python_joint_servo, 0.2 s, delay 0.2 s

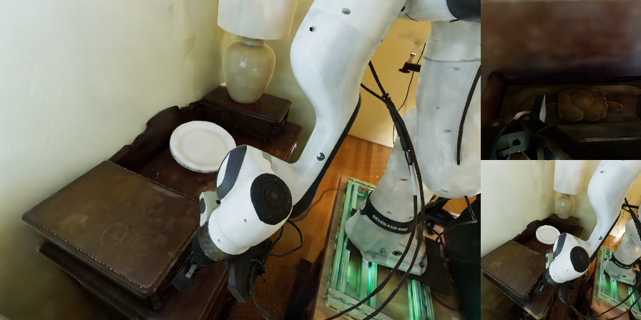R joints 11 18 28 -138 -81 157 113, 404 344 55, 43 2 -90, 0 100 2, 89. Camera 225 557 604, 28 -71 -64, -89 -44 9
arm.servo_j([0.196, 0.317, 0.489, -2.405, -1.418, 2.738, 1.974])
arm.gripper.move(0.089)

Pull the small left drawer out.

arm.servo_j([0.205, 0.351, 0.476, -2.396, -1.450, 2.718, 1.985])
